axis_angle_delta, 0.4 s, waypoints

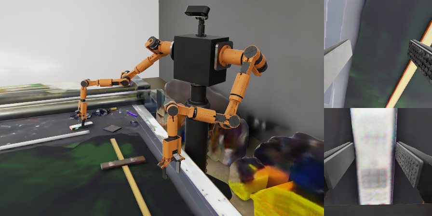R 404 -805 20, 17 -3 -99, -16 -99 0, 54. L 552 288 143, 1 0 -100, 99 -15 1, 72. Base. Camera 1399 1071 899, -66 -66 -34, -71 71 0

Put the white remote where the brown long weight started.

right position: 0.0 -0.1 -0.2; rotation: 0.15 -0.10 -0.98 0.8; gripper: 3.9
left position: 0.0 -0.1 0.0; rotation: 0.37 0.86 0.36 0.4; gripper: 7.3
base: 0.0 0.0 0.0
